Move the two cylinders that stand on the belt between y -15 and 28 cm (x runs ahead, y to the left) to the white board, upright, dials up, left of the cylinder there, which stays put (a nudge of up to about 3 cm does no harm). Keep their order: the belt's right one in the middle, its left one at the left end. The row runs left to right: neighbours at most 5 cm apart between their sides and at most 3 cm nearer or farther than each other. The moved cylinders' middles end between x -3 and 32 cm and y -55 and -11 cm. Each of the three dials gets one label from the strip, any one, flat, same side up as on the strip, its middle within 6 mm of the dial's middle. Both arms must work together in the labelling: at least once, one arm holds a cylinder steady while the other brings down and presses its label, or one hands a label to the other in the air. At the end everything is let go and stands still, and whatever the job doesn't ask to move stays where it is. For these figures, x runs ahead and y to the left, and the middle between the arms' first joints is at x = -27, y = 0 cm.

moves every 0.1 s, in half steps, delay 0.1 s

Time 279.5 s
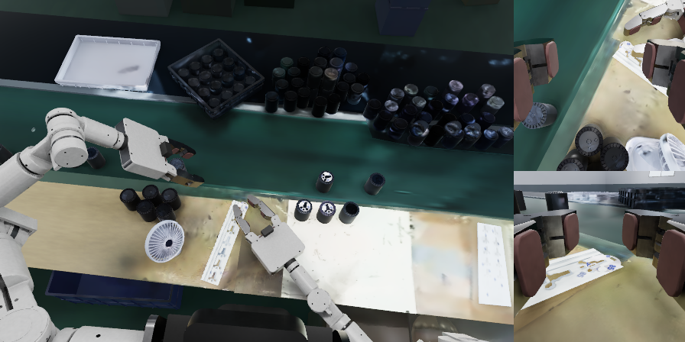C561 R488803382443506582582504557056e602775231 L449749391554582519529503404102e332691324

R500500500500500500505
hold
hold
R500500500500500500507
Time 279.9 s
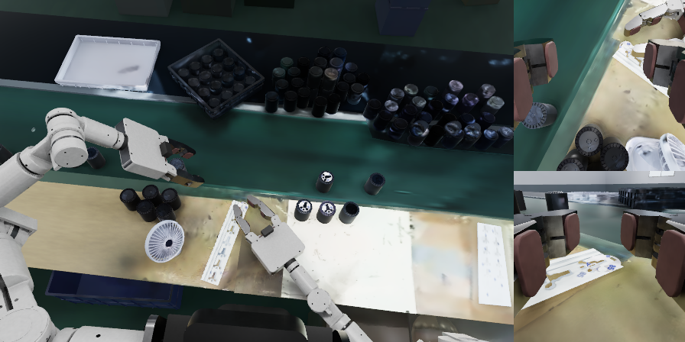C561 R488803382443506582582504557060e602775231 L449749391554582519529503404100e332691324

hold
hold
R500500500500500500506
hold
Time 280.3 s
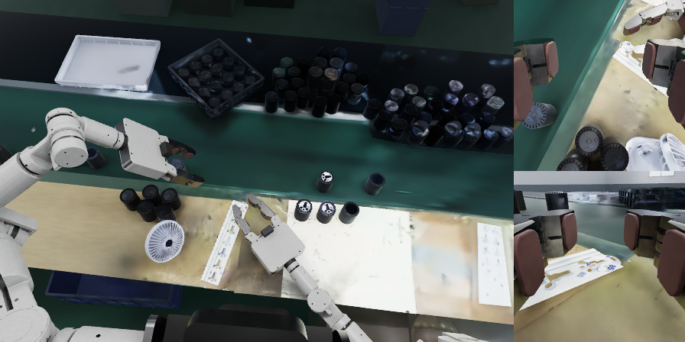C561 R488803382443506582582504557059e602775231 L449749391554582519529503404102e332691324

hold
R502516501500500500505
R503530502
R503532499
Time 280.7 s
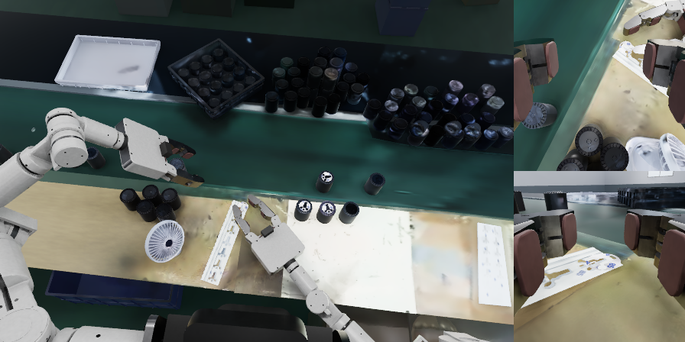C561 R489805382443506582582505557055e605775234 L449749391554582519529503404101e332691324

R500526500
R500514500
hold
hold
